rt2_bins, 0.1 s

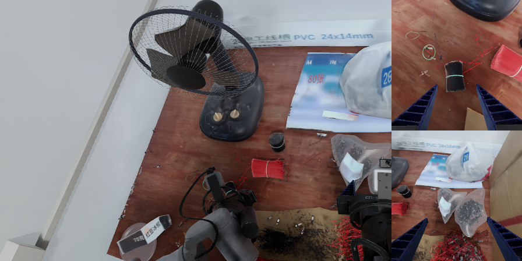R 435 -214 225, 79 14 -59, 18 -98 1, 103. L 379 153 54, 52 37 -77, 59 -81 1, 69. Camera 174 -180 984, 35 46 -82, 31 -88 -36

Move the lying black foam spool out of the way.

0 128 128 128 128 128 128 0 133 130 121 127 127 128 83
